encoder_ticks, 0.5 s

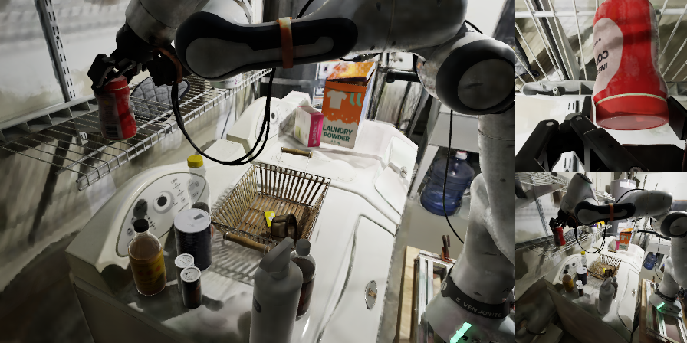R joints 12 21 3 -74 -18 138 25, 807 180 425, 70 1 -72, 1 100 1, 67. Camera 266 665 639, 33 -78 -52, -91 -41 4
2183,2283,2087,1201,1848,3614,2329,67

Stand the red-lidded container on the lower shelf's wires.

2200,2287,2068,1205,1827,3614,2351,26
